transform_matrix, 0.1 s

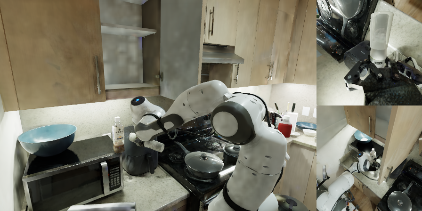R 588 78 342, 44 -31 -85, -39 78 -49, 53. Camera -261 488 780, 84 -50 -22, -51 -86 0
matrix: -0.808 -0.394 0.437 0.588 -0.546 0.779 -0.307 0.078 -0.220 -0.487 -0.845 0.342; gripper: 0.053

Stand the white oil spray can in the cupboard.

matrix: -0.541 -0.612 0.577 0.606 -0.841 0.399 -0.366 0.051 -0.006 -0.683 -0.730 0.436; gripper: 0.014
